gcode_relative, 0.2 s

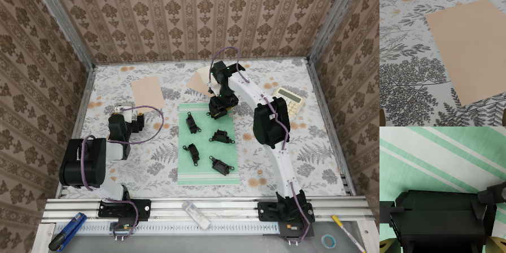R 417 -79 50, -4 10 -99, 49 -86 -11, 57. L 385 327 67, 91 6 -41, 2 -99 -11, 79. Camera -146 -2 943, 47 6 -88, 3 -100 -5

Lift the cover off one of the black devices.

T1 G91 G1 X-0.8 Y0.9 Z-1.0 A0.0 B0.0 C0.0 S56.2
T2 G91 G1 X0.0 Y0.0 Z0.0 A0.0 B0.0 C0.0 S77.9
